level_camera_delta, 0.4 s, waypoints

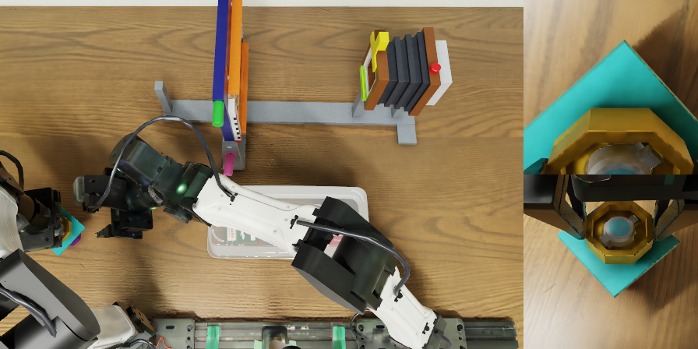R -279 761 191, -81 57 -13, -17 -1 99, 73. L -383 815 175, -2 100 2, -17 -3 99, 49. Camera 890, 1 94 33, 100 -1 0

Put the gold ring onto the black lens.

R500500500500501500501 L501501497498499501531
